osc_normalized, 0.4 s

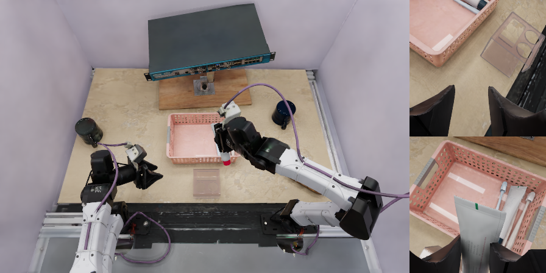R 257 -47 209, 71 44 -55, 48 -87 -7, 27. L 160 176 133, 47 -82 -34, -79 -56 25, 42. Camera -160 17 970, 48 -1 -88, 0 -100 1

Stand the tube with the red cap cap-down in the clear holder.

[-0.240, 0.076, 0.037, 0.103, -0.220, 0.149, 0.54, 0.000, 0.000, 0.000, 0.000, 0.000, 0.000, 0.05]
